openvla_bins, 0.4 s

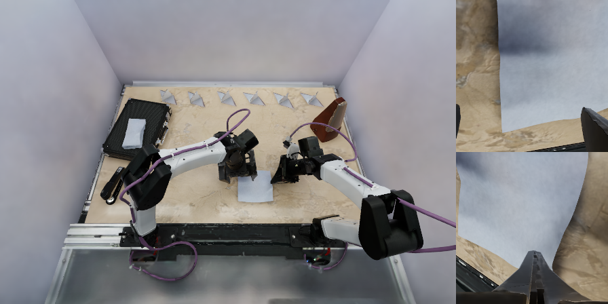R 178 110 851, -59 19 79, 81 21 55, 0. L 46 103 846, 20 36 91, 98 -14 -15, 86. Camera 856, 0 -48 -88

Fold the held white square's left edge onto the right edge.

128 128 128 128 128 128 0 129 128 128 128 128 128 254
